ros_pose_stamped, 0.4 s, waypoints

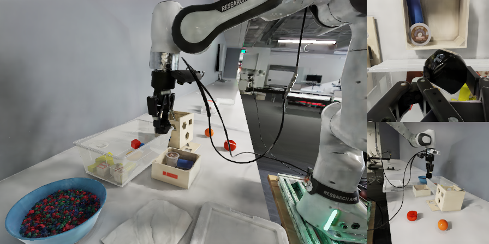R 563 75 182, 1 -1 -100, 13 99 -1, 50. Camera 347 609 362, 24 -93 -29, -96 -27 8
pose: {position: {x: 0.5632, y: 0.0749, z: 0.1816}, orientation: {x: 0.063, y: 0.998, z: -0.007, w: 0.008}}
gripper: {position: 0.0502}

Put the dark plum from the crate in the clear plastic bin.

pose: {position: {x: 0.6509, y: 0.0380, z: 0.1589}, orientation: {x: 0.055, y: 0.998, z: 0.000, w: 0.003}}
gripper: {position: 0.0098}
